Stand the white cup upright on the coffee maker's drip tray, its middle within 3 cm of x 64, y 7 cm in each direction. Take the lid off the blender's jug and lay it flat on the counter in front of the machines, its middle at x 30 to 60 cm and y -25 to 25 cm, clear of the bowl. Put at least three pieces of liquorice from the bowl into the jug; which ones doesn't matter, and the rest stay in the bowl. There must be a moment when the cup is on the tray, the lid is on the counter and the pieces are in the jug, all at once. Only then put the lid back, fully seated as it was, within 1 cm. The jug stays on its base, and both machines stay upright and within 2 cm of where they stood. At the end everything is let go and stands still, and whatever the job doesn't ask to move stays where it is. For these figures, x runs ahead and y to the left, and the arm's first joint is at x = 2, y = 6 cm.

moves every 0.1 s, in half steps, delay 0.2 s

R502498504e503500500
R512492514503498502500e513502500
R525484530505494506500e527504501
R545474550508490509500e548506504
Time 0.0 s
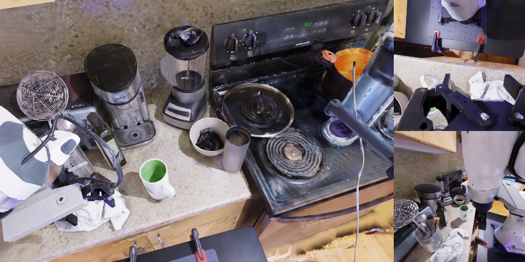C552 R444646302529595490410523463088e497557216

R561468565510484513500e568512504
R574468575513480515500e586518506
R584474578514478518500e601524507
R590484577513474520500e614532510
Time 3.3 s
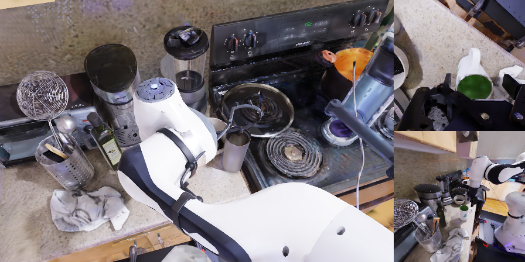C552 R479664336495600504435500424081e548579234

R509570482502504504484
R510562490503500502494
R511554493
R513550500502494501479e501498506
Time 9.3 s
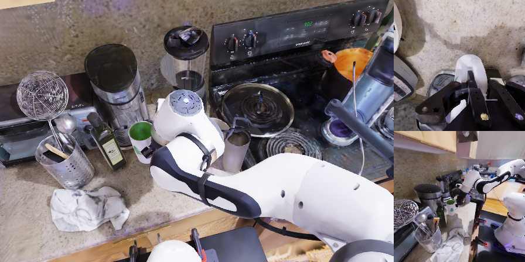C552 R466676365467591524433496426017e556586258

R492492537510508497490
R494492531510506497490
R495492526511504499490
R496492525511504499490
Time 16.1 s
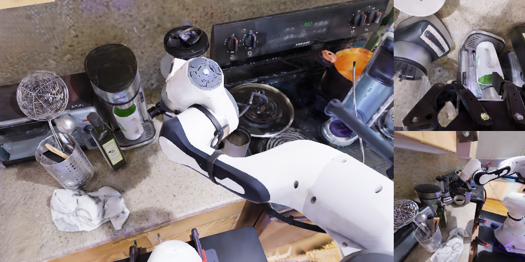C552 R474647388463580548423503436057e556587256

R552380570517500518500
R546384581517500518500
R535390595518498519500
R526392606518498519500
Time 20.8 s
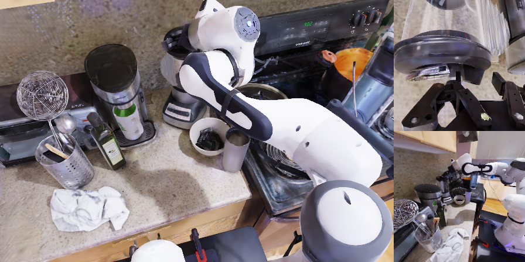C552 R481619433448555565421497439057e556599283

R503498522506508495500
R503498522506508495500
R501498521504508495500
R501500518504506495500
R500498513
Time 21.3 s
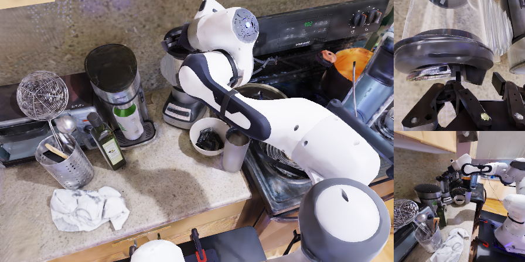C552 R481619434449554566420498440057e556599284

R502498507
R503500502
R504502498
R504502498
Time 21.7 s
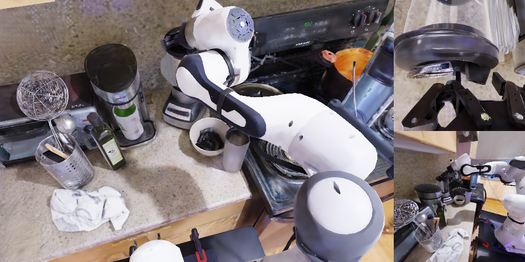C552 R480619436451554568419500442057e554597285

R502502497
hold
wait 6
R498500496
R495500496
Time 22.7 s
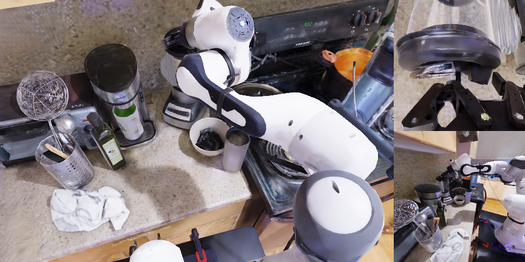C552 R481619436452555568418500442057e554596285

R495500496
R495500496
R495500496
R495500496
R497498498
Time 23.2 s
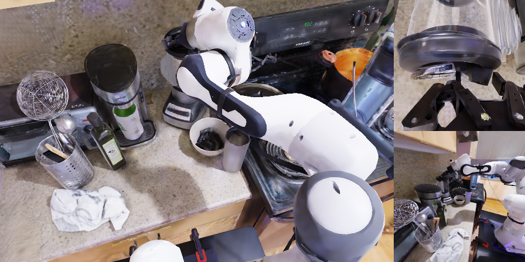C552 R481619436452555568418500442057e554597285

R497498498
hold
R501498498500500500460
R503500500500500500460
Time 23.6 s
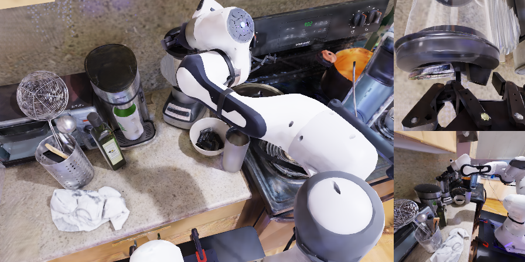C552 R481619436451554568419500442057e554597285

R503500500500500500460
R503500500500500500460
R500500500500500500467
R500500500500500500473
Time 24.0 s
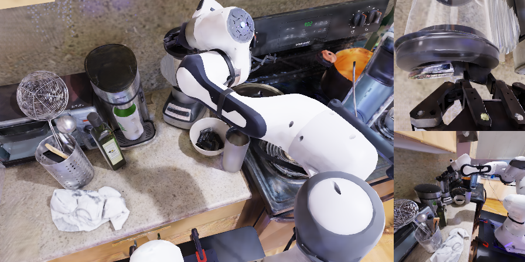C552 R481619436451554568419500442031e554597285

R500500500500500500473
R500500500500500500473
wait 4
R500470500
R500438500
R500442500
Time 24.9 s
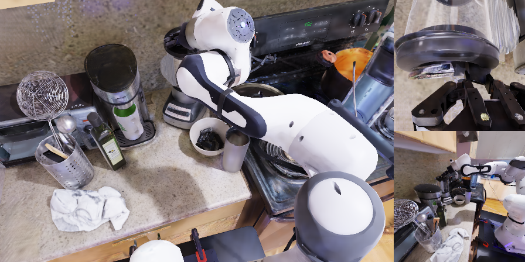C552 R481619436451554568419500442028e555597285

R503458502
R504482505
R504496505494500501490
R501498506494500501490
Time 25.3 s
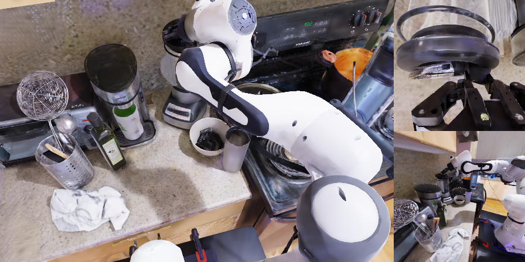C552 R481612435451553569419501442028e555596284

R501498506494500501490
R501496506
R499494507
R497494508
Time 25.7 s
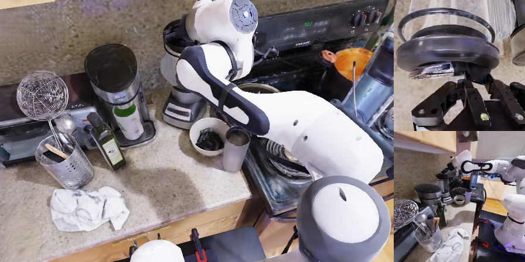C552 R481612435451554569419500442028e555596284

R495496506
R496498505
hold
hold
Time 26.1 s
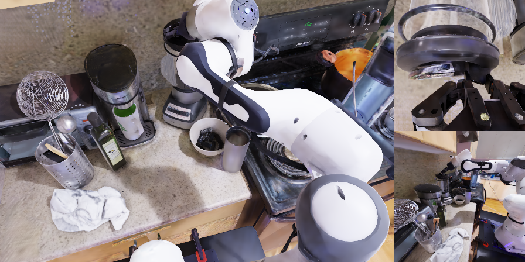C552 R481611436450554568419499441028e554596284

R504504501
R503504500
R503504500
R503504500
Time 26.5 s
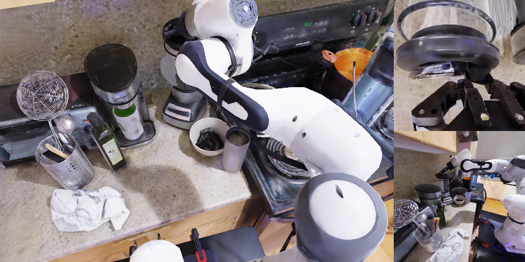C552 R481611436451554568419500441028e554596285

R503506500
R503504500
hold
hold
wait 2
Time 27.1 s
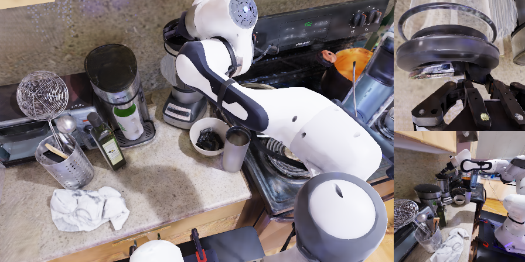C552 R481611436451555568419500442028e554595284

R503496470500498500490
R506494439500496500490
R508492411500492500490
R507492409500492500490
R505492398500490500490
R499492393500488503490
R496490384500486503490
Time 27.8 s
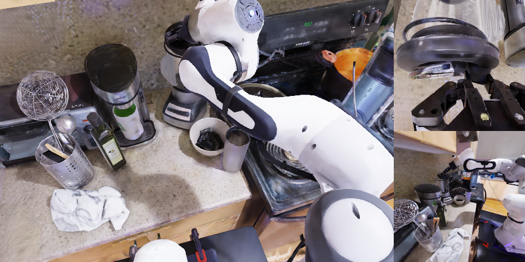C552 R483611428451555567419501441028e556595277

R493488401502486504490
R495486398502486507490
R496484394502486507490
R496482384502484507490
